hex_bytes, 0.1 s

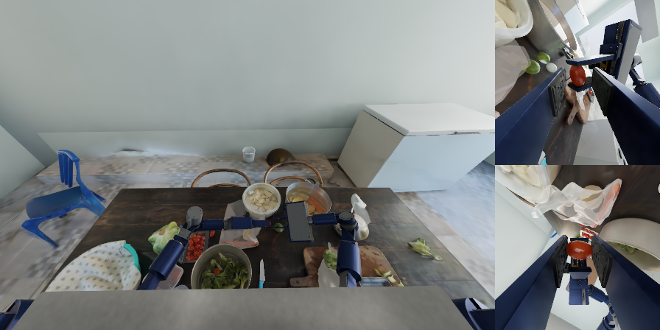R 103 671 380, -85 49 20, 4 44 -90, 28. L 79 665 376, 95 26 17, 31 -86 -41, 33. Base. Camera 858, 0 65 76, 100 0 0

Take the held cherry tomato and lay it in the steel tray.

81782E76E7E682D80BB518157E86D78797E57D39CF800800800
